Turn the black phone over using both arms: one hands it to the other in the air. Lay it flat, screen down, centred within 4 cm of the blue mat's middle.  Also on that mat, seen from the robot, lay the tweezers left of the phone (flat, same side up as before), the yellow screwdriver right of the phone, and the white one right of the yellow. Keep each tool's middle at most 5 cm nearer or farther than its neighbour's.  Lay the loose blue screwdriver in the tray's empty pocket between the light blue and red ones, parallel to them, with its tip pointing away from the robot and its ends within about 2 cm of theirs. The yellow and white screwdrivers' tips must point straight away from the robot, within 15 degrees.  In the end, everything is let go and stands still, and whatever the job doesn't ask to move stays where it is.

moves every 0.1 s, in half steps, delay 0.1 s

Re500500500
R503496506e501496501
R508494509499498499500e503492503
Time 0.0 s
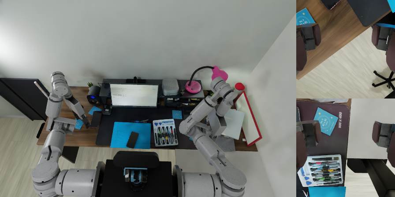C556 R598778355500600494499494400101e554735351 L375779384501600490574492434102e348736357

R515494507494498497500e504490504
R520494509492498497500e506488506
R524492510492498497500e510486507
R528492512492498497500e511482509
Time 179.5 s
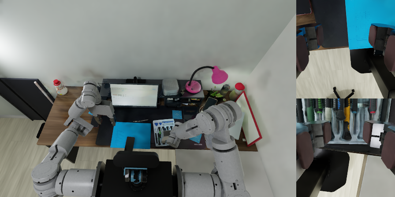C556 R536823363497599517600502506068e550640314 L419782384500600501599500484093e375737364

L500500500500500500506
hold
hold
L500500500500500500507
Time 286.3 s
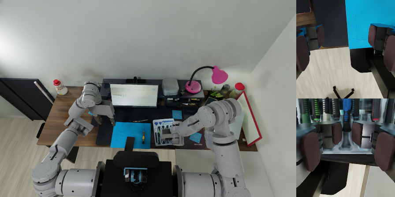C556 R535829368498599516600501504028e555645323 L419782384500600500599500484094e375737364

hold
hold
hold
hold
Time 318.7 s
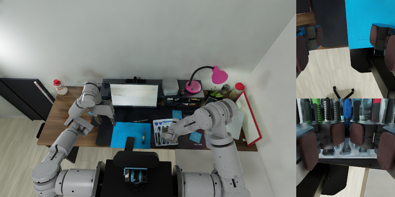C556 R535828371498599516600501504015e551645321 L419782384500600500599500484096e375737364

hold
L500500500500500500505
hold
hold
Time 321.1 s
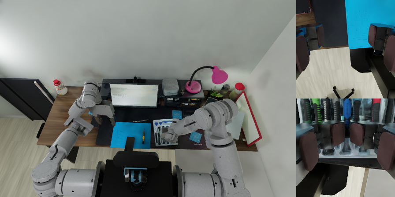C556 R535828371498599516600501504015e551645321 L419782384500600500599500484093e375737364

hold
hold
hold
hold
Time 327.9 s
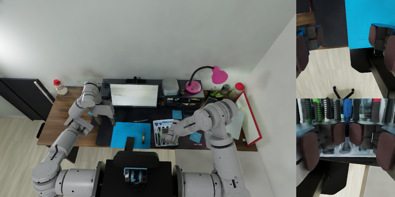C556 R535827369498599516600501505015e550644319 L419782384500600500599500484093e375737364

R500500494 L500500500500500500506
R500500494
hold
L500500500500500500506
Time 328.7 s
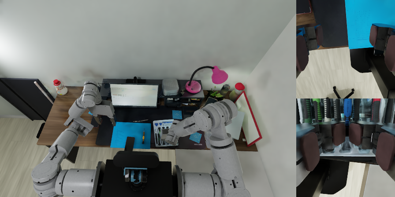C556 R535827368498599516600501505015e549644319 L419782384500600500599500484096e375737364

hold
L500500500500500500505
hold
hold
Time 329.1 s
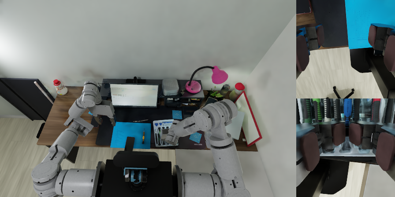C556 R535827368498599516600501505015e549644319 L419782384500600500599500484094e375737364

hold
hold
hold
hold
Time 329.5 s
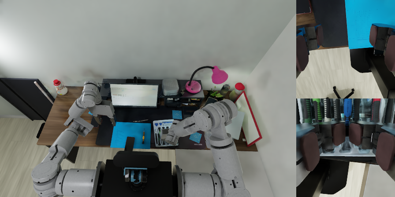C556 R535827368498599516600501505015e549644319 L419782384500600500599500484097e375737364

hold
hold
hold
hold
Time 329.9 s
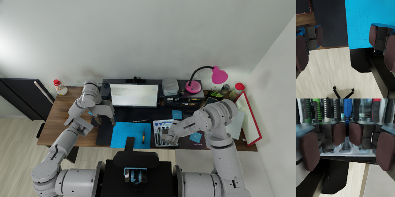C556 R535827368498599516600501505015e549644319 L419782384500600500599500484094e375737364

L500500500500500500505
hold
hold
L499500499500500500507
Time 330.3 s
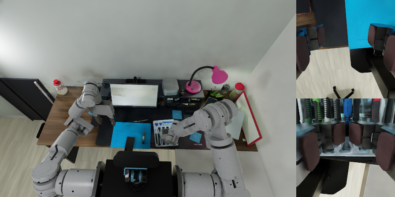C556 R535827368498599516600501505015e549644319 L419782384500600500599500484094e375737364

hold
hold
L500500500500500500506
hold
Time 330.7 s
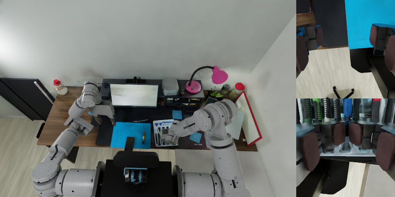C556 R535827368498599516600501505015e549644319 L419782384500600500599500484096e375737364

hold
L500500500500500500505
hold
hold
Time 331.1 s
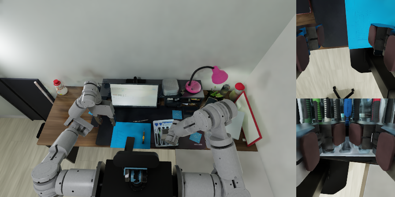C556 R535827368498599516600501505015e549644319 L419782384500600500599500484094e375737364

hold
hold
hold
hold
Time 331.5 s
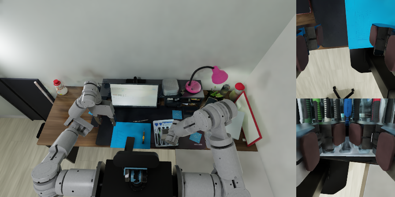C556 R535827368498599516600501505015e549644319 L419782384500600500599500484097e375737364

hold
L500500500500500500505
hold
hold
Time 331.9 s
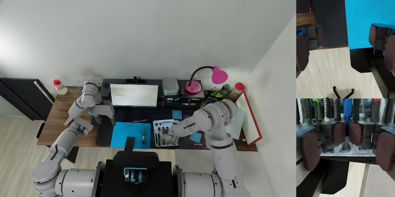C556 R535827368498599516600501505015e549644319 L419782384500600500599500484094e375737364

L500500500500500500506
hold
hold
L500500500500500500507
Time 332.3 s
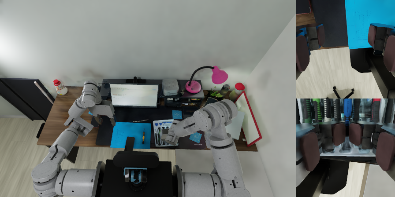C556 R535827368498599516600501505015e549644319 L419782384500600500599500484095e375737364

hold
hold
L500500500500500500505
hold
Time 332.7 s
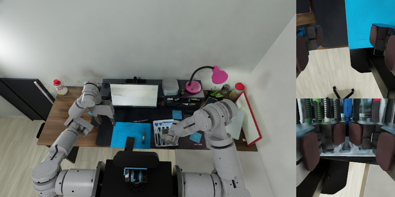C556 R535827368498599516600501505015e549644319 L419782384500600500599500484095e375737364

hold
hold
hold
hold
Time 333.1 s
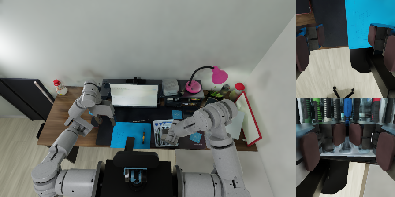C556 R535827368498599516600501505015e549644319 L419782384500600500599500484094e375737364

hold
hold
hold
hold
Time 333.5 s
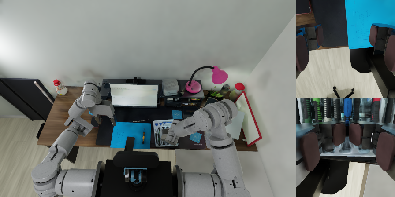C556 R535827368498599516600501505015e549644319 L419782384500600500599500484096e375737364

hold
L500500500500500500505
hold
hold
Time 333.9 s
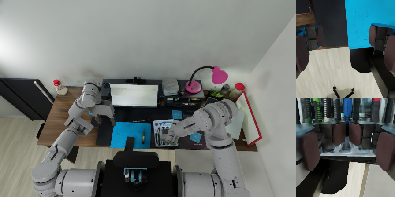C556 R535827368498599516600501505015e549644319 L419782384500600500599500484093e375737364

L500500500500500500507
hold
hold
L500500500500500500506
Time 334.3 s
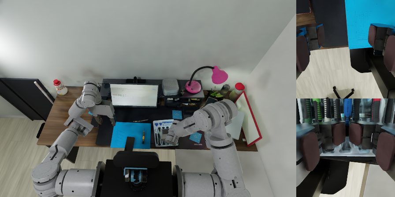C556 R535827368498599516600501505015e549644319 L419782384500600500599500484095e375737364

hold
hold
L500500500500500500506
hold
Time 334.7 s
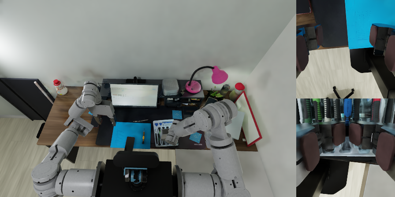C556 R535827368498599516600501505015e549644319 L419782384500600500599500484095e375737364

hold
hold
R500496500
R500494500
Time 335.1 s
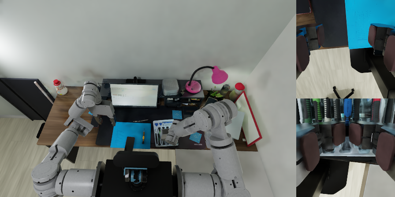C556 R535827368498599516600501505015e550644319 L419782384500600500599500484094e375737364

R500490500
R500486500
R500476503500500500540
R499468504501500501540
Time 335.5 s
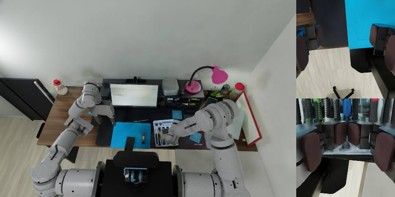C556 R536825368499599516600500504029e550642317 L419782384500600500599500484097e375737364

R497474514506500500526
R498484518508500500512 L500500500500500500505
R498490518507500501500
R501492516506500500500
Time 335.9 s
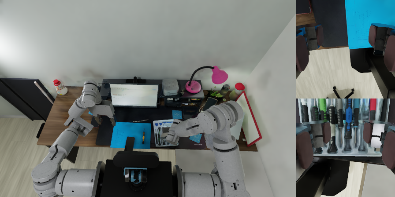C556 R535820370498598520600501505068e551640314 L419782384500600500599500484093e375737364

R498492516506500500500 L500500500500500500507
R500492514506500500500
R501496507
R501498507503500500500 L500500500500500500506
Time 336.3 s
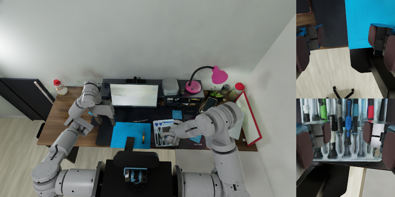C556 R535819373497597524600502505068e549639311 L419782384500600500599500484095e375737364

R498498510504500501500
R500498511
R501498510504500499500
R500498508e478504486
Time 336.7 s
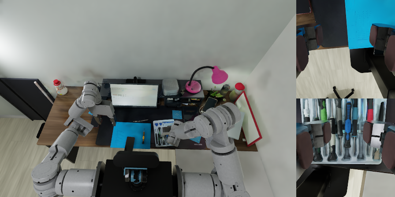C556 R535818375497597526600502504068e547639310 L419782384500600500599500484095e375737364

R500496508503500500500
R497498508504500501500
R499498507
R501498504
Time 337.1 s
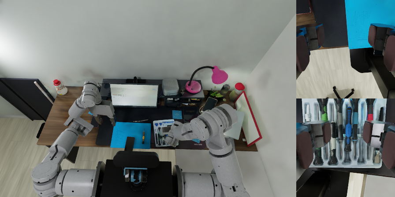C556 R534818377497596528600502505068e544640308 L419782384500600500599500484095e375737364

R500498506503500500500
R500500506
L500500500500500500505
R500500503
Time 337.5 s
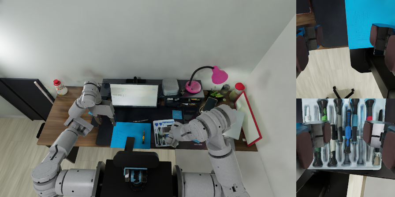C556 R534818378497595530600502505068e542640307 L419782384500600500599500484097e375737364

R499498504503500500500
R500498506 L500500500500500500506
R501500504
R500500506501500501500
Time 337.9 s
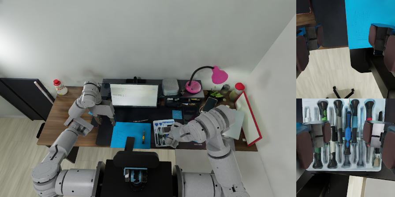C556 R534818378497595531600502505068e541641306 L419782384500600500599500484093e375737364

R499498504 L500500500500500500507
R500498503503500500500
R499498504e492502494
L500500500500500500505
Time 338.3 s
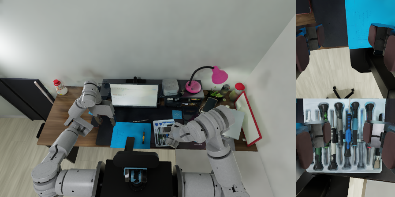C556 R534817379496595532600502505068e541641306 L419782384500600500599500484095e375737364

hold
hold
L500500500500500500505
hold
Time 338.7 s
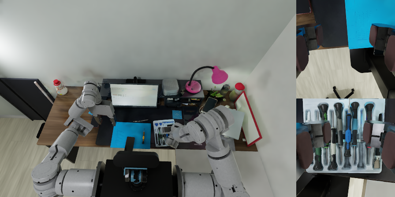C556 R534817379496595532600502505068e540641306 L419782384500600500599500484095e375737364

hold
hold
hold
hold
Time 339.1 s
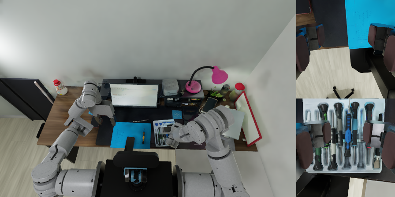C556 R534817379496595532600502505068e540641306 L419782384500600500599500484094e375737364

hold
hold
L500500500500500500505
hold
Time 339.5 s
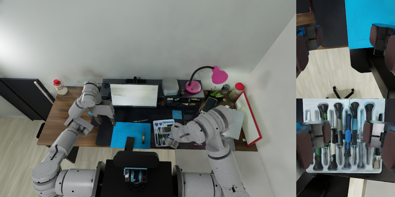C556 R534817379496595532600502505068e540641306 L419782384500600500599500484097e375737364

hold
L501500501500500500506
hold
hold
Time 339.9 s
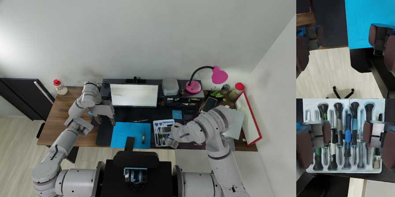C556 R534817379496595532600502505068e540641306 L419782384500600500599500484093e375737364

L500500500500500500507
hold
hold
L500500500500500500505
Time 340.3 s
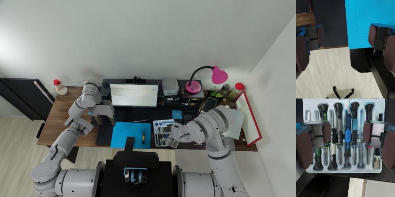C556 R534817379496595532600502505068e540641306 L419782384500600500599500484095e375737364

hold
hold
L500500500500500500505
hold
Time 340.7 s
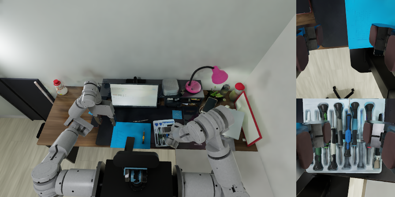C556 R534817379496595532600502505068e540641306 L419782384500600500599500484095e375737364

hold
hold
hold
hold
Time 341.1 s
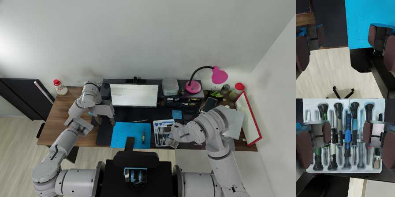C556 R534817379496595532600502505068e540641306 L419782384500600500599500484095e375737364

hold
hold
L500500500500500500505
hold
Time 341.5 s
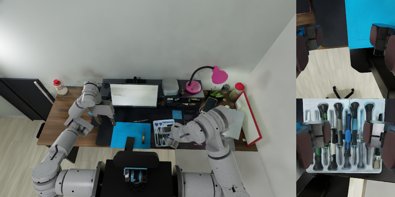C556 R534817379496595532600502505068e540641306 L419782384500600500599500484097e375737364

hold
L500500500500500500507
hold
hold
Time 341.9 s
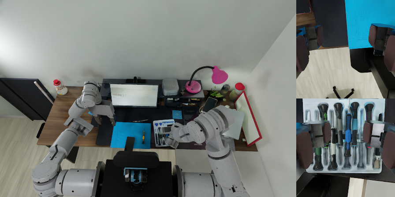C556 R534817379496595532600502505068e540641306 L419782384500600500599500484094e375737364

L500500500500500500506
hold
hold
L500500500500500500505
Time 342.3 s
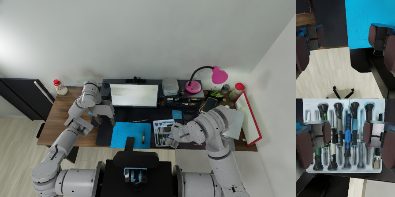C556 R534817379496595532600502505068e540641306 L419782384500600500599500484095e375737364

hold
hold
hold
hold
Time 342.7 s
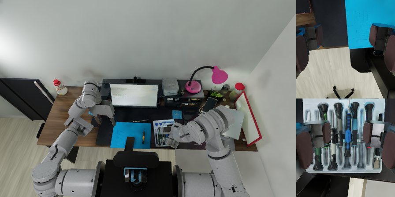C556 R534817379496595532600502505068e540641306 L419782384500600500599500484094e375737364

hold
hold
hold
L501500499500500500505
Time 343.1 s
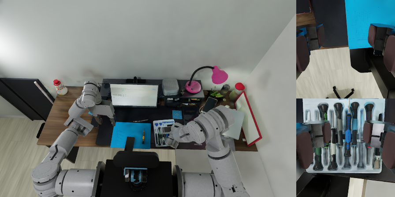C556 R534817379496595532600502505068e540641306 L419782384500600500599500484094e375737364

hold
hold
L500500500500500500505
hold
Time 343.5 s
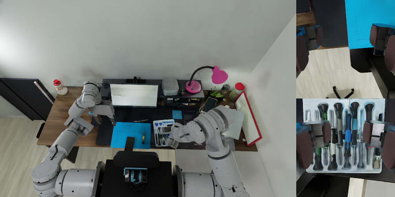C556 R534817379496595532600502505068e540641306 L419782384500600500599500484097e375737364

hold
L500500500500500500507
hold
hold
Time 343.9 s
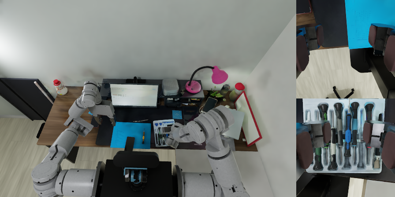C556 R534817379496595532600502505068e540641306 L419782384500600500599500484094e375737364

L500500500500500500506
hold
hold
hold
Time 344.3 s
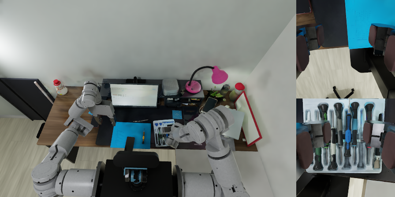C556 R534817379496595532600502505068e540641306 L419782384500600500599500484096e375737364

hold
hold
hold
hold
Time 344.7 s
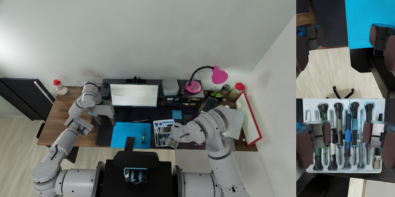C556 R534817379496595532600502505068e540641306 L419782384500600500599500484095e375737364

hold
hold
hold
L500500500500500500505
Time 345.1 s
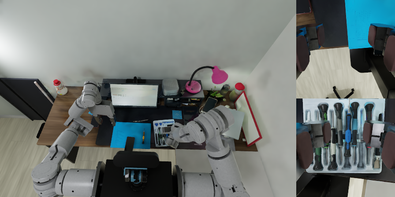C556 R534817379496595532600502505068e540641306 L419782384500600500599500484095e375737364

hold
hold
L500500500500500500506
hold
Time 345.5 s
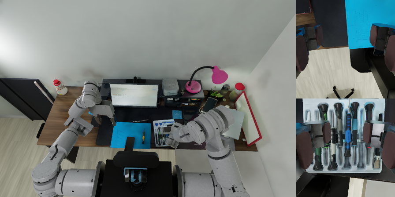C556 R534817379496595532600502505068e540641306 L419782384500600500599500484096e375737364

hold
L500500500500500500507
hold
hold
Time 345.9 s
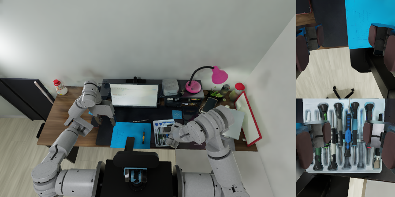C556 R534817379496595532600502505068e540641306 L419782384500600500599500484093e375737364

L499500501500500500505
hold
hold
L500500500500500500505
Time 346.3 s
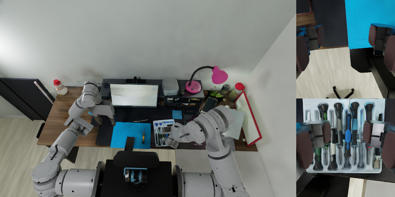C556 R534817379496595532600502505068e540641306 L419782384500600500599500484095e375737364

hold
hold
hold
hold
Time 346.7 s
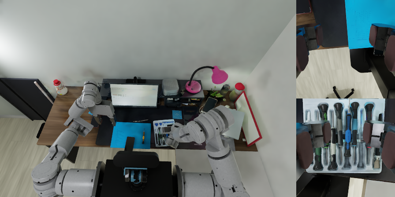C556 R534817379496595532600502505068e540641306 L419782384500600500599500484095e375737364

hold
hold
hold
L500500500500500500505
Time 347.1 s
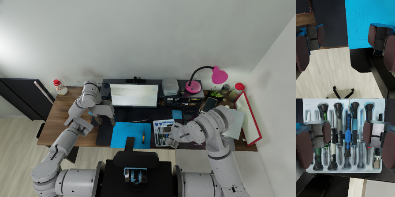C556 R534817379496595532600502505068e540641306 L419782384500600500599500484095e375737364

hold
hold
R500502511 L500500500500500500506
R500506523
